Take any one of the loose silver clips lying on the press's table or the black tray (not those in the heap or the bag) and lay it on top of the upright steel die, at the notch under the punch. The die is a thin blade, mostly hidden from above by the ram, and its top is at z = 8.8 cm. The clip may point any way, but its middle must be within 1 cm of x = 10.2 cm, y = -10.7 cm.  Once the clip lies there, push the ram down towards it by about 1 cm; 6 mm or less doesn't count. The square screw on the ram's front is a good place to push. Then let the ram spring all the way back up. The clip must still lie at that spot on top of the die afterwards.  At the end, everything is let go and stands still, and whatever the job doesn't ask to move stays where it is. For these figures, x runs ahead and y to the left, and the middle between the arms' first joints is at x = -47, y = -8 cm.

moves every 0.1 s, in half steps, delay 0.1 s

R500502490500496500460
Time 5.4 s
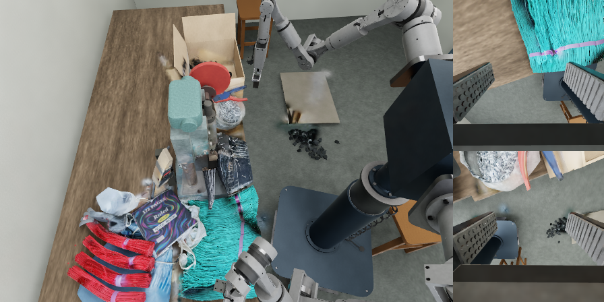C558 R535705469499600499524501597082e584675469 L506705260501600501525499597082e541683246

R500502478498494500460
R499504451498484500460
R498508431500474498477
R495510404500466498500
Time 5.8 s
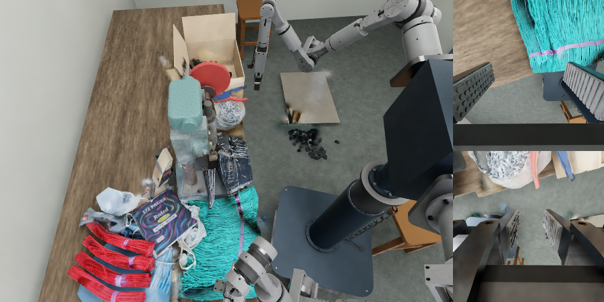C558 R534706462500600499515501599029e584675466 L506705260501600501525499597082e541683246

R494510385500460500500
R491512377498454500500
R490512374498454498500e482494450
R488514374500454498500e479490447
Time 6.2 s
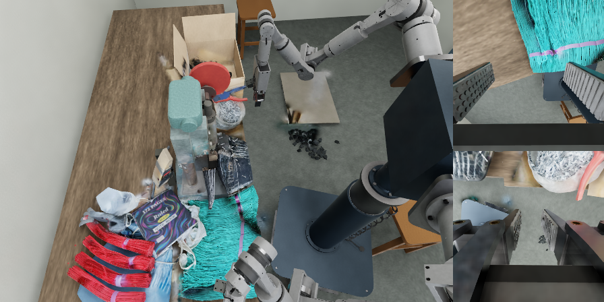C558 R532708438499600500483500599027e581676455 L506705260501600501525499597082e541683246

R487514378500454500500
R484514375500454500500
R481516377500454498500
R479516380500454498500
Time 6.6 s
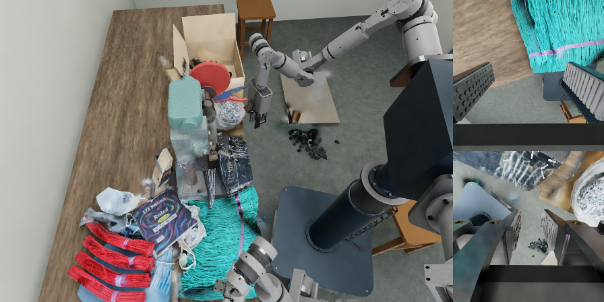C558 R529711411499600500450499587027e576673442 L506705260501600501525499597082e541683246

R478516382500456500500
R478516393500456500500
R481514401500456498500e468454462
R483512414500466498500e467452466
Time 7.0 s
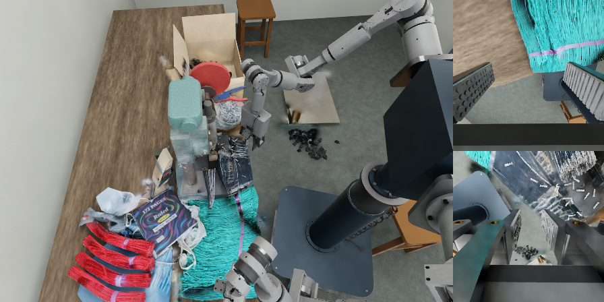C558 R523715384498600500421499561027e571666428 L506705260501600501525499597082e541683246

R481510424502472498500
R487520435500482498500
R491530446500490498500
R496540467e494484489
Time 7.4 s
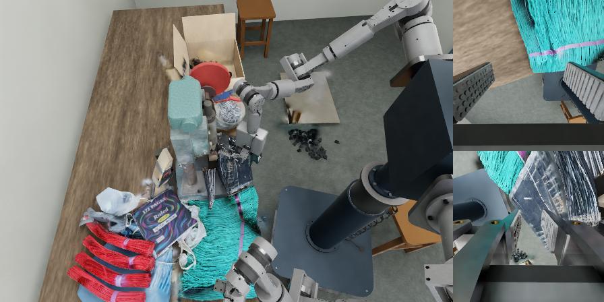C558 R519718371498600500413498548027e567659422 L506705260501600501525499597082e541683246

R500542480e493490503
R498536498
R502532500
R504522501
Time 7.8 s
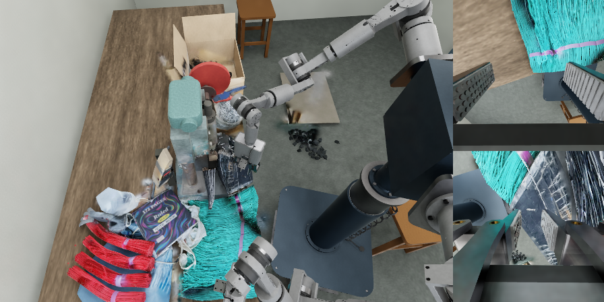C558 R518726367498600501412498547027e567658420 L506705260501600501525499597082e541683246

R504514503e493494515
R504508503e491492517
R501502508
hold
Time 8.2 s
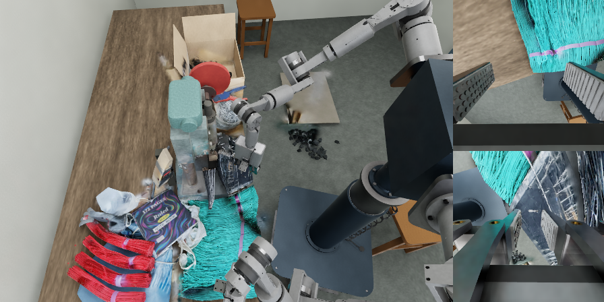C558 R519729367498600501411498546027e566657421 L506705260501600501525499597082e541683246

hold
hold
R502512502
R500522502498500498500
R500528502
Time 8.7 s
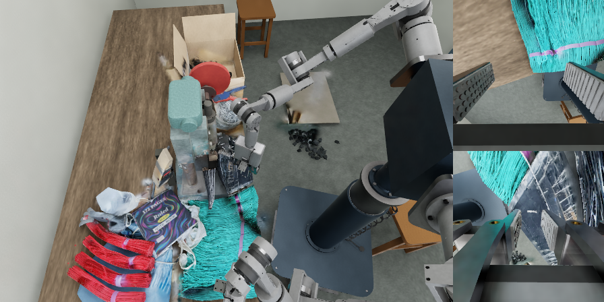C558 R518731367498600501411498546027e566658422 L506705260501600501525499597082e541683246

R502528502498502498500
R502522502e494494513
R502518502e492490513
R499512506
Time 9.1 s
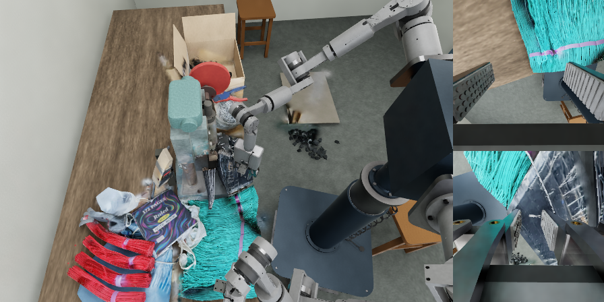C558 R519736367500600499412500547027e567658422 L506705260501600501525499597082e541683246

R502508502
R500506500
R500506500
Re492492509
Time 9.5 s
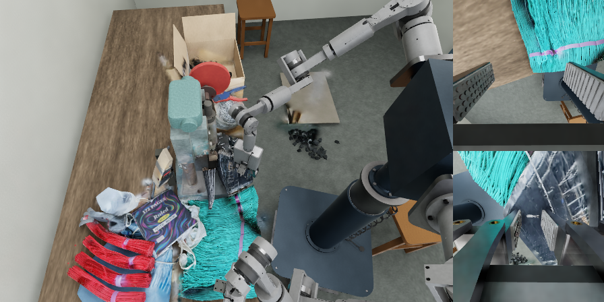C558 R518737368500600499412500547027e566657423 L506705260501600501525499597082e541683246

Re492492509
hold
hold
hold
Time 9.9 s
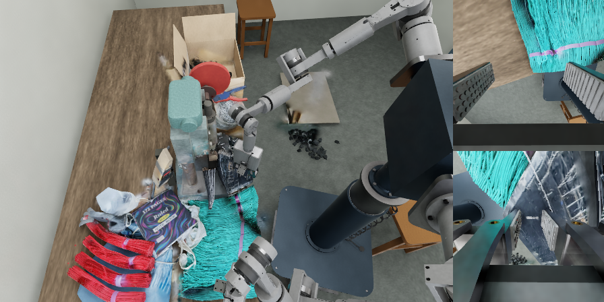C558 R518737367499600499412500547027e565656423 L506705260501600501525499597082e541683246

R502502502500500500495
R500502502500500500495
R500502500500500500495
R500502500500500500495
R500502500500500500495
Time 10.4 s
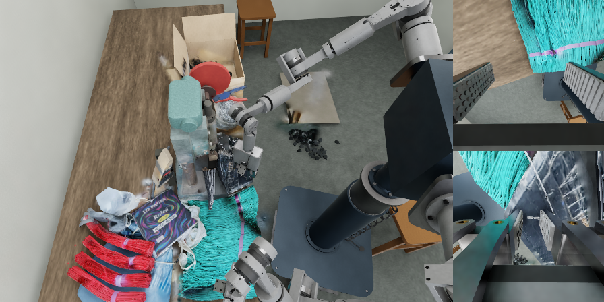C558 R518737367500600499412500547022e565656423 L506705260501600501525499597082e541683246

R500500500500500500495
R502500500500500500495
R500502500500500500495
R500500500500500500495
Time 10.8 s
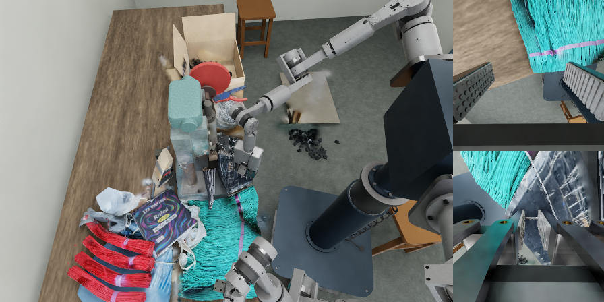C558 R519737367500600499412500547016e565656423 L506705260501600501525499597082e541683246

R500500502500500500495
R500500500500500500495
R500500500502500502495
R500500500503500507509
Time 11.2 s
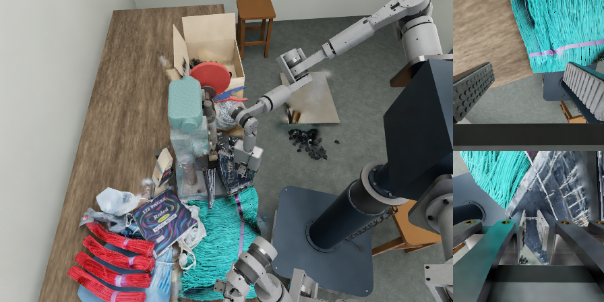C558 R519737367499600499412500547015e565656423 L506705260501600501525499597082e541683246

R500500500500500502500
R500500500497500493500
R500500502497500491500e487480502
R500500500497500493500e487480504
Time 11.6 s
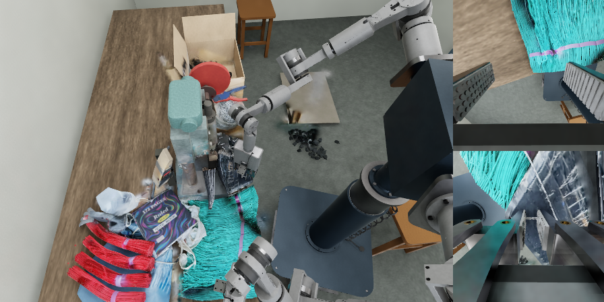C558 R519737367500600498412501547015e565656424 L506705260501600501525499597082e541683246

R497498504
R500498502
R500494500498502502500
R500490502498506502500
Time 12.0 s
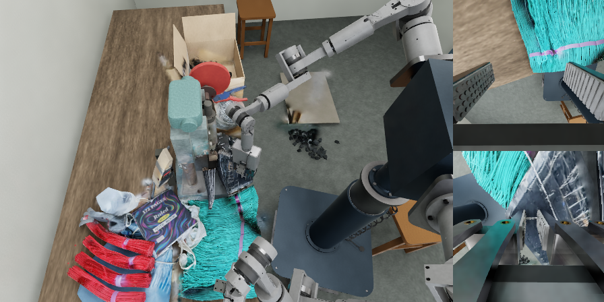C558 R518737367502600497412503547015e564654425 L506705260501600501525499597082e541683246

R500486502493514503500
R500484500489520506500
R499484504488528510500e506520556
R499480504488534512500e510522557
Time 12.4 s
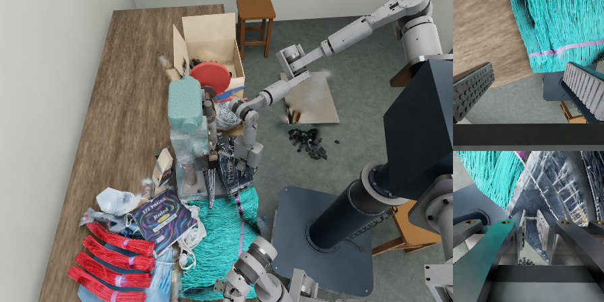C558 R518734367498600492419503558015e565658431 L506705260501600501525499597082e541683246

R499478508488534512500
R501476506488534512500
R499474508489536514500
R496474509489536516500
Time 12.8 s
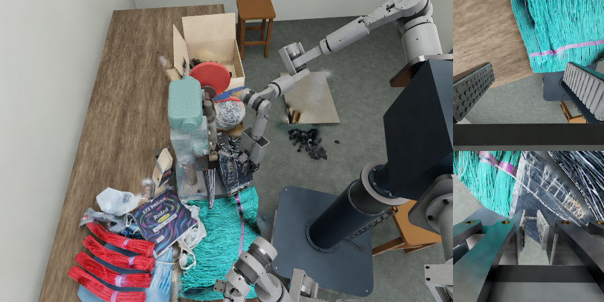C558 R518729368485598485437502577015e568663440 L506705260501600501525499597082e541683246

R496474509491536517500
R496472511491536515500
R496470511493536517500
R493470515495536517500
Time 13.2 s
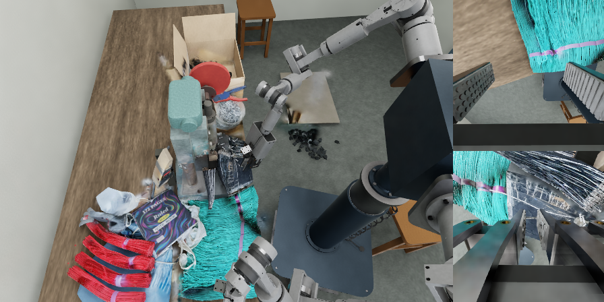C558 R517723370469594485461502592015e573668444 L506705260501600501525499597082e541683246

R493472515495532517500
R491472517497530518500
R491472517497522518500
R489472514497516518500
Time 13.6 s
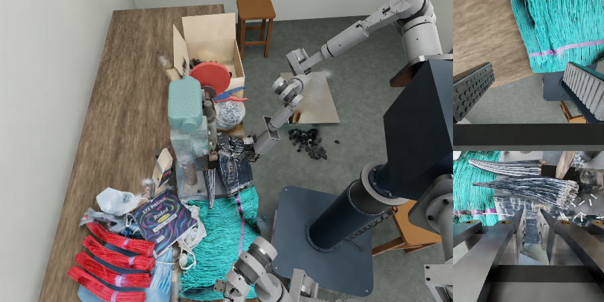C558 R514716374453588491485502599015e576672445 L506705260501600501525499597082e541683246

R491474519499508518500
R491474519499502518500e498494534
R488474522499502518500e497490538
R486472524499500518500
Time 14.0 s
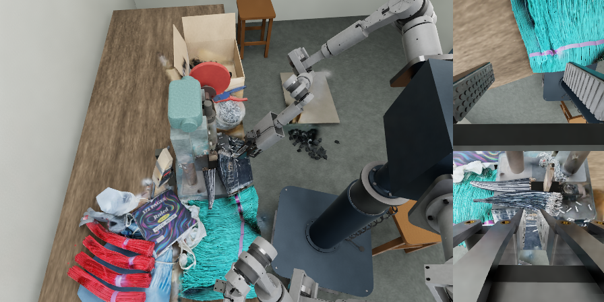C558 R512711379440580493490501600015e578673450 L506705260501600501525499597082e541683246

R482478519499500518500
R480484521499500518500
R479494517499500518500
R475500516499502518500
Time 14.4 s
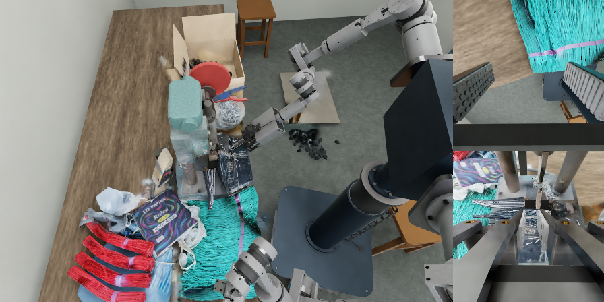C558 R507706382430571492490502599015e579673455 L506705260501600501525499597082e541683246

R476506512499500518500e507498528
R476510510499500518500e507498528
R478512510501500518500
R481512505499500518500
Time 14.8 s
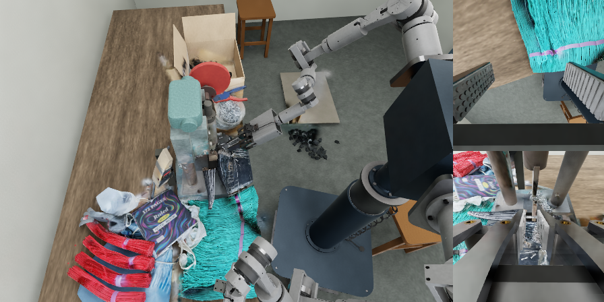C558 R502706384421560491490501599015e582674461 L506705260501600501525499597082e541683246

R485512503500502514500
R486512501500502512500
R488510500500500510500e501500504
R490510500e495494505
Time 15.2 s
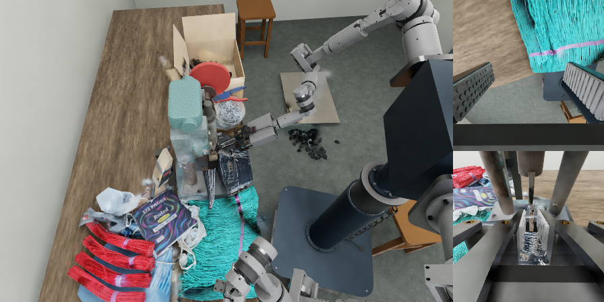C558 R498709385415551492491501600015e585677462 L506705260501600501525499597082e541683246

R488508500
R484508499
R488508498
R490504498
